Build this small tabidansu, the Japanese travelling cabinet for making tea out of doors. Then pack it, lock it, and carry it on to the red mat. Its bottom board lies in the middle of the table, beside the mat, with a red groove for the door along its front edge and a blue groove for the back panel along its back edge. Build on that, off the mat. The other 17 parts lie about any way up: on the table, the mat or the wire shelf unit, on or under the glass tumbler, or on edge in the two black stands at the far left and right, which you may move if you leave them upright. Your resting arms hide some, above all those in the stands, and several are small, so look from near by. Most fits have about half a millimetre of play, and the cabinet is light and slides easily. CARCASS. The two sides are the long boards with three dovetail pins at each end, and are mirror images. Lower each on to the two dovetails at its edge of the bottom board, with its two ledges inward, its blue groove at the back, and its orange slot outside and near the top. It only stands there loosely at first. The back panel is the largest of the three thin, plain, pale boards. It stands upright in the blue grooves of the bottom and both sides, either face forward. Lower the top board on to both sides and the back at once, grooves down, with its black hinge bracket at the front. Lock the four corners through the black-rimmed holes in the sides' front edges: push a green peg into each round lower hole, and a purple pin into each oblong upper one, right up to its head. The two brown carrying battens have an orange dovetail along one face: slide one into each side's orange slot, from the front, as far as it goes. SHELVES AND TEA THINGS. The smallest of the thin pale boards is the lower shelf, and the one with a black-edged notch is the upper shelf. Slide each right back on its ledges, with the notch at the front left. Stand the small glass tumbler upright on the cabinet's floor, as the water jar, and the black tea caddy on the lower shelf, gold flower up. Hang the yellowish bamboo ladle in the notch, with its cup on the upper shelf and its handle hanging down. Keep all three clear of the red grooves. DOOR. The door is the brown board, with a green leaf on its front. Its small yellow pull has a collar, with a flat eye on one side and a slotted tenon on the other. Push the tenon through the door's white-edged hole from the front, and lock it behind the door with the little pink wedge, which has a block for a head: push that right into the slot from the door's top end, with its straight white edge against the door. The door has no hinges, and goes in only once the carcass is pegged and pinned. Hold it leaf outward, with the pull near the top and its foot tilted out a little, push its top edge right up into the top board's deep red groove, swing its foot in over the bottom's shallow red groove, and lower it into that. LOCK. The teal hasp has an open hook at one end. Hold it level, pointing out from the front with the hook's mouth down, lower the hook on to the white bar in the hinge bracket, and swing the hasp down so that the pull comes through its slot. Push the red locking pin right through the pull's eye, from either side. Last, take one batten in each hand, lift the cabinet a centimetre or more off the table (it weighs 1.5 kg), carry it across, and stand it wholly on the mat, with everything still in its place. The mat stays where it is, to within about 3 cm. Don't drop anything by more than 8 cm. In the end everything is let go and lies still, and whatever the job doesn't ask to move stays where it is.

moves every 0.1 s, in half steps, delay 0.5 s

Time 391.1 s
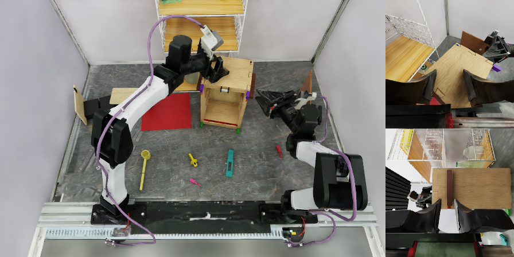C560 R556683393455499589500600501036 L523665412585520548548503413069

R495516487494496500500 L497532497492502506500
R494516489494496500500 L497532497492502506500
R495516490494496500500 L497532497492502506500
R495516490494496500500 L497532497492502506500
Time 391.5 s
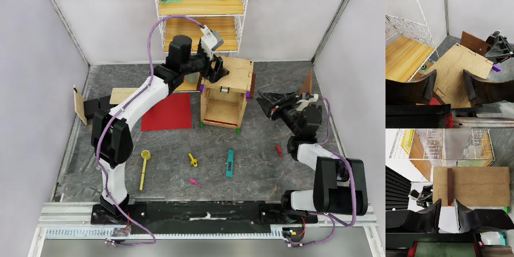C560 R557683392454499589500600501036 L523665412585520548548503413069

R497514492 L497532497492502506500
R497508494 L497532497492502506500
L497532497492502506500
L497532497492502506500
